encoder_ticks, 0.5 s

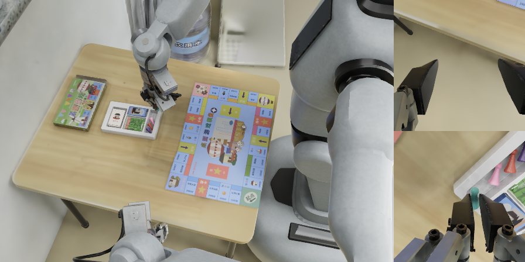R joints 17 71 -75 81 -9 -19 -72, 483 -39 55, 7 -7 -99, 69 72 0, 10. L joints -32 -3 86 -98 -37 10 54, 391 370 143, 17 -47 -87, -94 -34 0, 61. Camera 198 638 1101, 11 -50 -86, -98 -21 -1
2238,2858,1194,2969,1950,1831,1233,10,1680,2016,3023,934,1626,2164,2660,61

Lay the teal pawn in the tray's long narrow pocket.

2252,2894,1158,2945,1939,1820,1247,4,1680,2016,3023,934,1626,2164,2660,61
